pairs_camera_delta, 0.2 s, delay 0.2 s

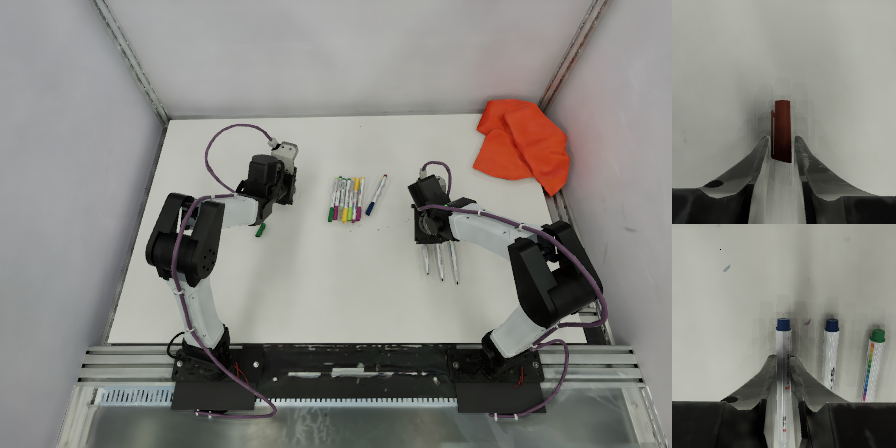R 225 33 1028, 5 2 100, 100 -1 -5, 9. L -127 -101 1112, 29 -40 87, 94 28 -19, 13. Camera 949, -3 -49 -87

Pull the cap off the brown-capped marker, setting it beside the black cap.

R: position x=+2 y=+8 z=+4 rotation rx=+0.6 ry=-1.2 rz=-0.5 grip=-9 | L: position x=+1 y=+2 z=+9 rotation rx=+0.8 ry=+1.2 rz=+0.4 grip=-13
